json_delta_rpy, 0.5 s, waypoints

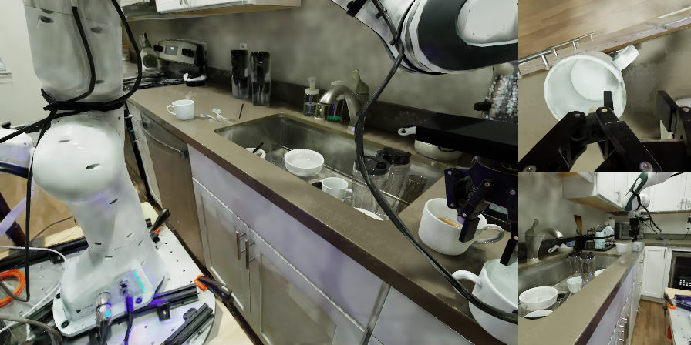R 371 -498 95, -4 -14 -99, 31 94 -14, 45. Camera -21 -494 349, 55 67 -50, 77 -63 0

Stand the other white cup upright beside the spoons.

{"arm": {"position": {"x": 0.1, "y": -12.5, "z": -35.9}, "rotation": {"roll": 0.6, "pitch": -0.2, "yaw": -0.1}, "grip": 0.51}}
